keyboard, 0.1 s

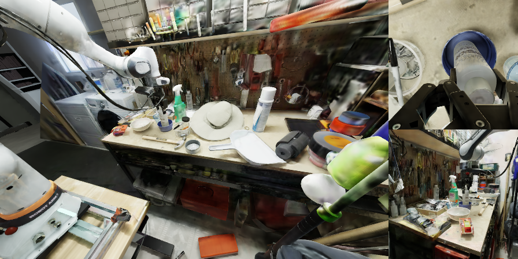R -238 313 686, 1 100 -1, -79 1 61, 50. Camera 449, -4 57 82, 100 8 0

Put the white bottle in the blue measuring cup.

> x40
